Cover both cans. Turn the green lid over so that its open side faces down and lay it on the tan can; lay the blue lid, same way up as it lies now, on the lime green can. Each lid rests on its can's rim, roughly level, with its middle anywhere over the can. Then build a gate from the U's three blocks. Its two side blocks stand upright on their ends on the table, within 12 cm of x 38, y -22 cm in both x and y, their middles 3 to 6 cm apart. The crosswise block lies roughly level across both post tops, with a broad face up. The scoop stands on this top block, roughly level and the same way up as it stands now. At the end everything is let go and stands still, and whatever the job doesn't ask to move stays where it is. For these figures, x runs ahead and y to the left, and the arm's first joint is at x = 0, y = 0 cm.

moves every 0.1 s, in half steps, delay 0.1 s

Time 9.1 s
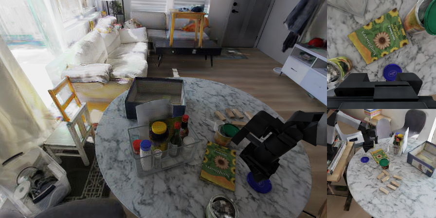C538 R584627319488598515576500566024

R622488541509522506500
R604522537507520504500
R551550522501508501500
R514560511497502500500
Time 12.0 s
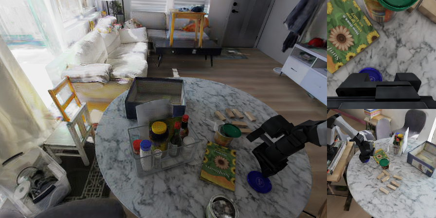C538 R604641331487597520585501552022

R499506496
R497504497
R497504497
R497504497
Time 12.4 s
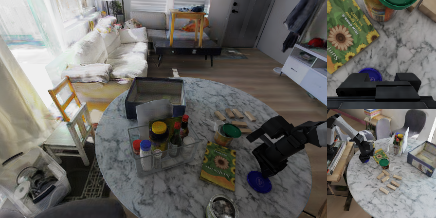C538 R604642331487597520585501552022

R497504497
R497502497
R500502497
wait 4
R500500500500500500495
R500500500500500500495
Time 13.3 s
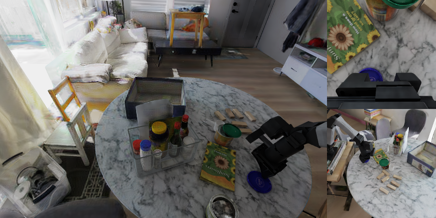C538 R603642331487597520585501553020

R501500501500500500491
R501500501499500499492
R501500501499500499493
R501500501500500500495
